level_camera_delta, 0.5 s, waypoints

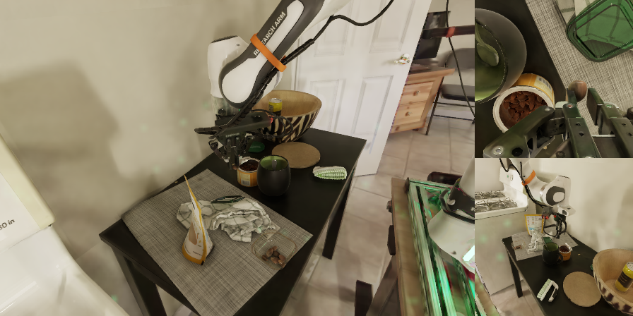R -31 431 647, 1 100 -3, -95 0 -32, 19. Camera 542, -2 54 84, 100 4 0

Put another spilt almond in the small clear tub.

R581489305503469501481
